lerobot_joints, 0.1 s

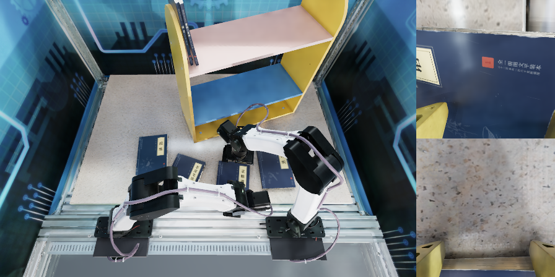R joints 39 105 60 -40 8 47, 266 -118 14, 15 -5 -99, -14 -99 2, 69. L joints -83 121 81 -43 -21 15, 109 -89 12, 38 -4 -93, -92 12 -38, 74. Camera -114 0 849, 50 0 -86, 0 -100 -1
{"right_j1.pos": 38.9, "right_j2.pos": 104.7, "right_j3.pos": 59.7, "right_j4.pos": -39.6, "right_j5.pos": 7.6, "right_j6.pos": 46.5, "right_grip.pos": 74, "left_j1.pos": -83.0, "left_j2.pos": 121.4, "left_j3.pos": 80.6, "left_j4.pos": -43.3, "left_j5.pos": -21.3, "left_j6.pos": 14.6, "left_grip.pos": 80}

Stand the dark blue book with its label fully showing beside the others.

{"right_j1.pos": 39.9, "right_j2.pos": 103.3, "right_j3.pos": 58.5, "right_j4.pos": -41.5, "right_j5.pos": 4.1, "right_j6.pos": 46.8, "right_grip.pos": 74, "left_j1.pos": -83.1, "left_j2.pos": 117.9, "left_j3.pos": 80.8, "left_j4.pos": -43.4, "left_j5.pos": -23.3, "left_j6.pos": 14.4, "left_grip.pos": 64}
